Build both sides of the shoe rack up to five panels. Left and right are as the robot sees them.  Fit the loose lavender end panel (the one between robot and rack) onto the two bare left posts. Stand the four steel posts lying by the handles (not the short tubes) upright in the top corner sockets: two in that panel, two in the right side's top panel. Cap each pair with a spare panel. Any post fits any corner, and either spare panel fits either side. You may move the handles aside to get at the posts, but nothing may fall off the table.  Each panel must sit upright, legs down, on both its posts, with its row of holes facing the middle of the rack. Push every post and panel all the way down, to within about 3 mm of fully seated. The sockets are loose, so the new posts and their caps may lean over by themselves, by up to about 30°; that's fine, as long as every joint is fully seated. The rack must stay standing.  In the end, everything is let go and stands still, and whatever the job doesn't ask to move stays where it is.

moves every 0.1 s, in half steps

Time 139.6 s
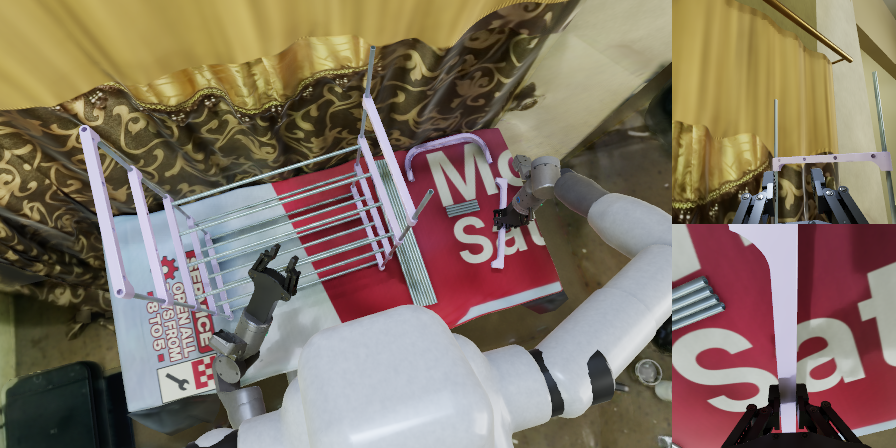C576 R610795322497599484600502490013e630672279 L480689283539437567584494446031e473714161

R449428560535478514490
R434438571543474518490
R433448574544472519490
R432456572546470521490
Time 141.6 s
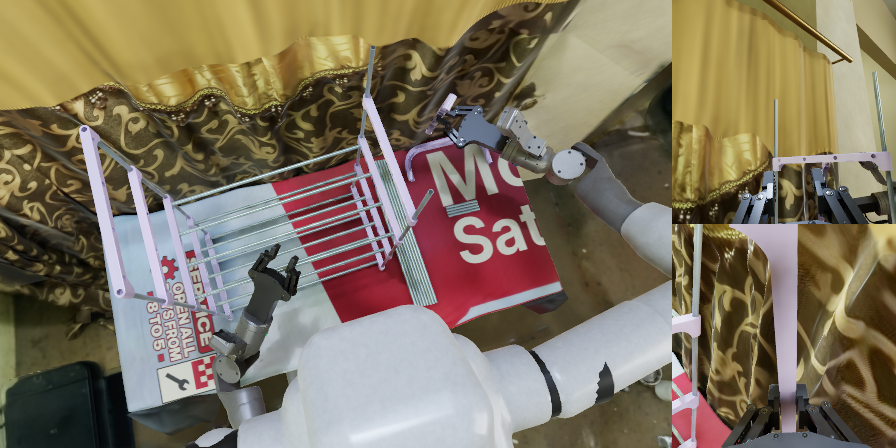C576 R552713361413511548543471585013e638662269 L480689283539437567584494446031e473714161

R457372483552472507490
R457370475553474505490
R458370471553474505490
R460368466553474503490
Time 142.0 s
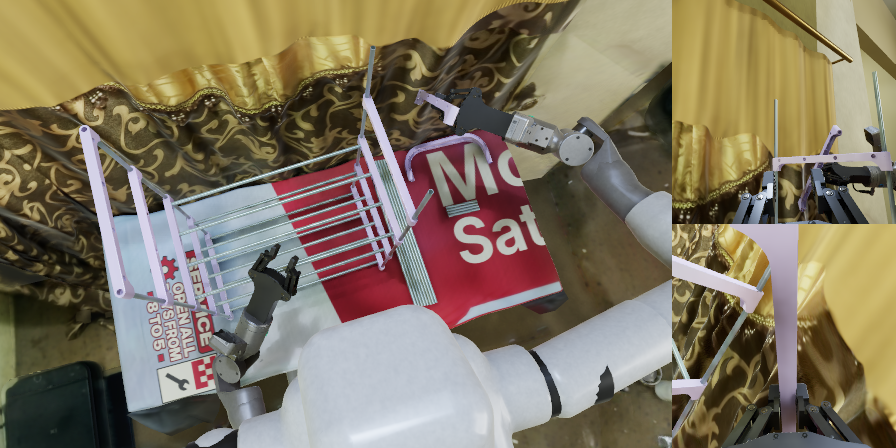C576 R543688355405494531528442576013e638661270 L480689283539437567584494446031e473714161

R460370464552476500490
R458370457552476498490
R459372455553478496490
R456374450554480495490
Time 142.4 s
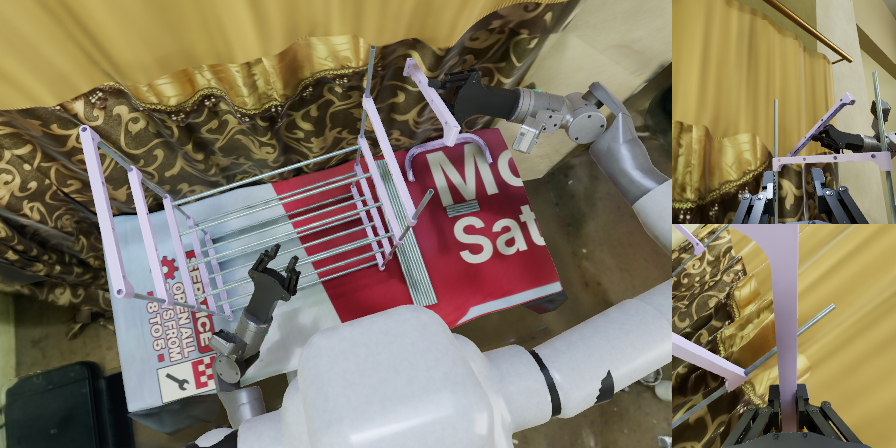C576 R535665346401489511515417554013e638659271 L480689283539437567584494446031e473714161

R455376446554480495490
R456382442552482492490
R456386442550484492490
R460404445544486492490
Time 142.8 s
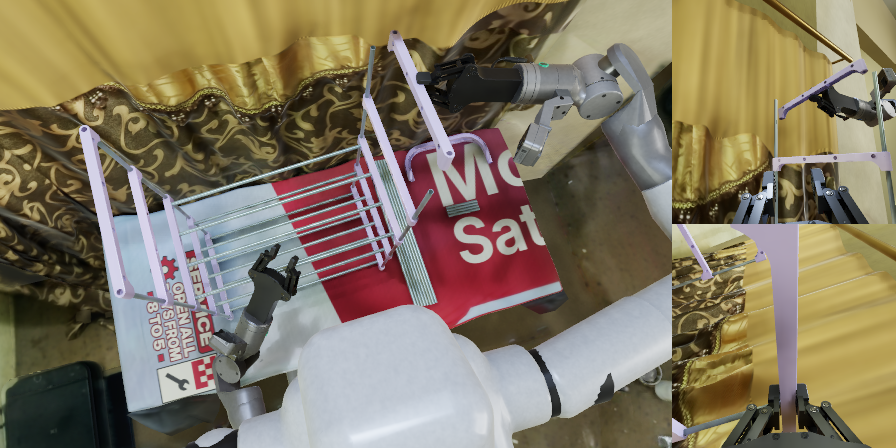C576 R527643335400494496505403523013e637656273 L480689283539437567584494446031e473714161

R464420450540486493490
R470452458533490495490
R474472466528492496490
R485500479518494497490
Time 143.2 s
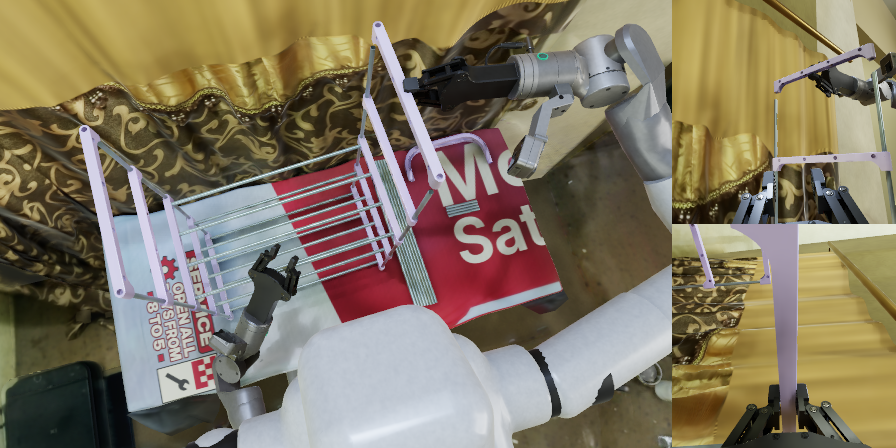C576 R522636328401500489499400502013e635655276 L480689283539437567584494446031e473714161

R493512488508496500490
R497512495
hold
hold
